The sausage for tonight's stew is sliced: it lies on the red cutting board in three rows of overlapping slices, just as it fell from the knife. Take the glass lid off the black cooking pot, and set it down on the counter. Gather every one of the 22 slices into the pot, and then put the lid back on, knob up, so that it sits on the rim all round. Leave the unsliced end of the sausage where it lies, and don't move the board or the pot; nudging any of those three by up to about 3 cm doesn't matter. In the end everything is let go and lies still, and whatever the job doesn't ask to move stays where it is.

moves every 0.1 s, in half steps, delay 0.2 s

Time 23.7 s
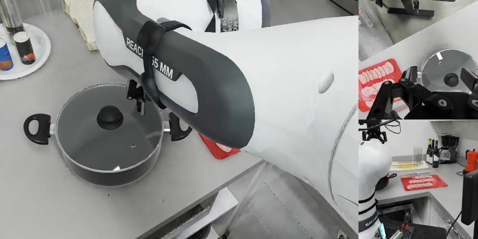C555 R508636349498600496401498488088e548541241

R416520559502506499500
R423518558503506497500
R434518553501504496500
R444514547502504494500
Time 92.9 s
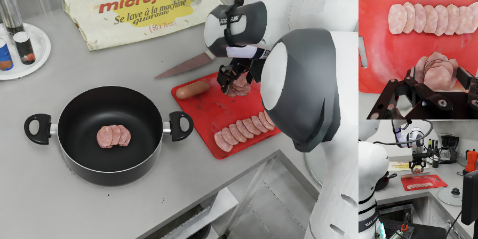C555 R557692412500600501413501450076e555567309

R426438420
R424440420
R424442420
R425446422
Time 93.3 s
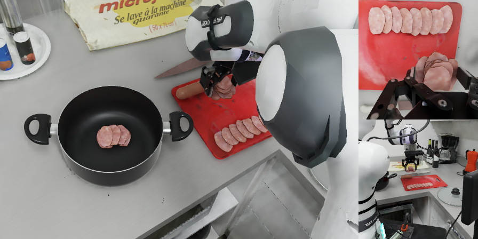C555 R545687405500600501413500450076e551561302

R423452422
R423456422
R425462422
R425466422
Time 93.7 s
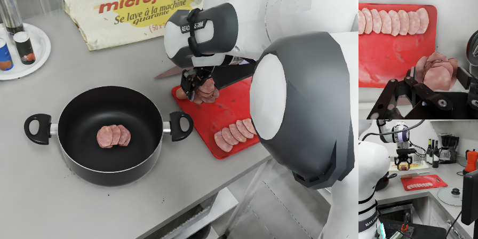C555 R535683398500600500413500450076e548556297

R425468422
R427470425
R427470425
R426472427
